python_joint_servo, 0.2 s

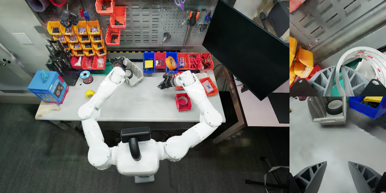R joints 0 -27 4 -80 68 47 44, 550 -208 117, 37 59 -71, 70 -68 -20, 36. L joints 4 -67 -13 -66 -61 46 26, 781 118 228, 93 3 -38, -20 -81 -55, 7. Camera -153 -39 1189, 50 -3 -87, -10 -100 -2
right.servo_j([0.006, -0.463, 0.065, -1.396, 1.179, 0.814, 0.772])
right.gripper.move(0.036)
left.servo_j([0.064, -1.161, -0.230, -1.143, -1.069, 0.806, 0.462])
left.gripper.move(0.007)

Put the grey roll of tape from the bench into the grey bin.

right.servo_j([0.118, -0.326, -0.034, -1.456, 0.969, 0.763, 0.990])
right.gripper.move(0.037)
left.servo_j([-0.035, -1.275, -0.109, -1.056, -1.007, 0.910, 0.337])
left.gripper.move(0.000)
